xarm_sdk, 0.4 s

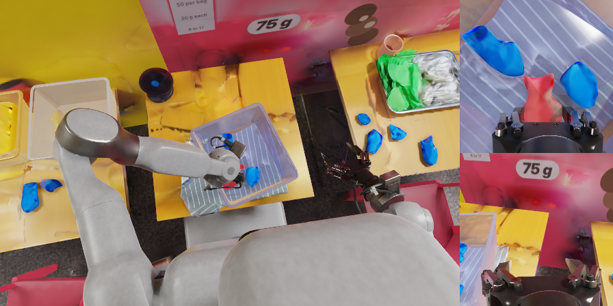R 295 -331 262, 78 19 -59, 25 -97 1, 88. L 291 -12 56, 5 -13 -99, -65 -76 7, 58. Camera 127 26 1129, 23 -3 -97, -15 -99 0
right.set_servo_cartesian([294.7, -331.3, 261.9, 179.2, -53.9, 14.8])
right.set_gripper_position(849)
left.set_servo_cartesian([291.2, -12.0, 56.0, 175.9, -6.9, -40.0])
left.set_gripper_position(558)

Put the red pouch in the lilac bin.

right.set_gripper_position(850)
left.set_servo_cartesian([291.5, -11.6, 55.4, 176.2, -7.3, -40.5])
left.set_gripper_position(703)
